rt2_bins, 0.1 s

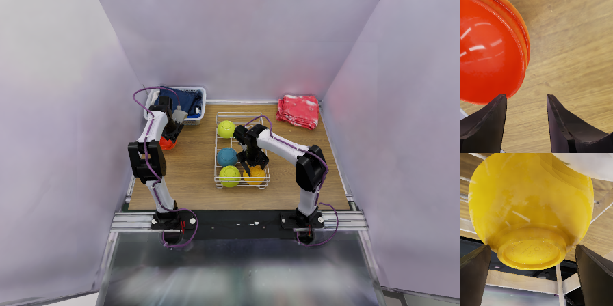R 220 -86 106, -4 -5 -100, 45 -89 2, 70. L 393 341 119, 25 1 -97, -43 -89 -12, 33. Camera -165 49 952, 49 -1 -87, -1 -100 1

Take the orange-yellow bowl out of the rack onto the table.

0 128 128 128 128 128 128 47 128 128 128 128 128 128 155
